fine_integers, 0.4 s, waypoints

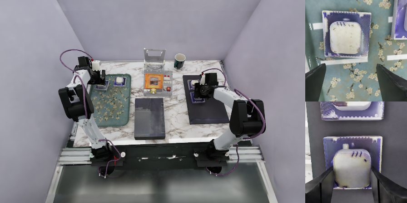R 383 -285 59, 57 4 -82, 5 -100 -2, 51. L 474 417 89, 55 -3 -83, -4 -100 0, 76. Camera -111 45 851, 49 -1 -87, -1 -100 0
38295,-28519,5947,-29664,-710,-9355,5141,47399,41689,8872,29935,-662,9019,7649

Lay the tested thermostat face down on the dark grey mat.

38160,-28724,5737,-29765,-611,-9275,8800,48229,41851,8807,29962,-608,9043,7574
